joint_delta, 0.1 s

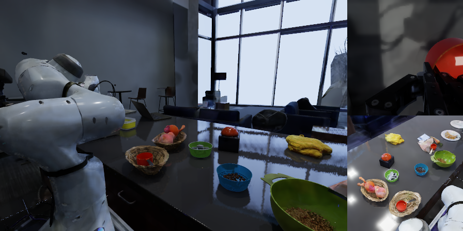R joints -89 -65 126 -62 55 121 50, 388 741 81, 11 24 -96, 14 96 25, 4. Camera -133 -422 370, 74 64 -21, 65 -76 -2

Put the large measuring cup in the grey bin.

R465457514553513507526496
